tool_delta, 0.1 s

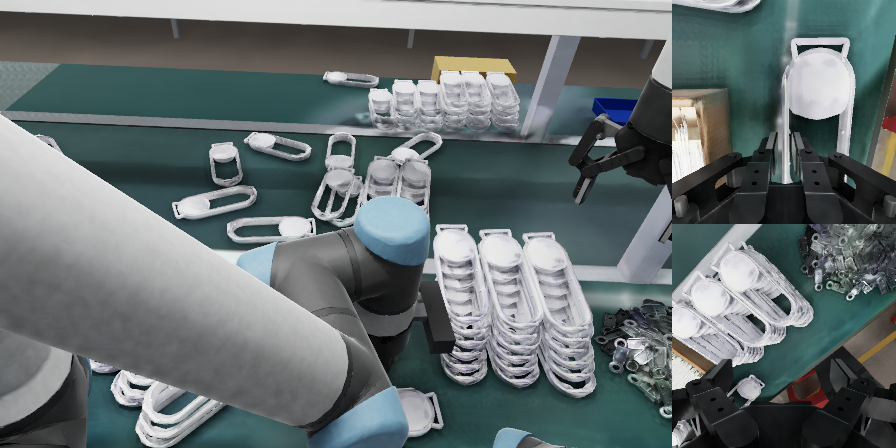R 335 330 412, -2 100 -2, 72 0 -69, 85. L 69 592 355, 1 100 0, 6 0 -100, 15. Camera 632, 2 65 76, 100 -3 0

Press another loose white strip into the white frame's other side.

R500500500 L500501500500499500502
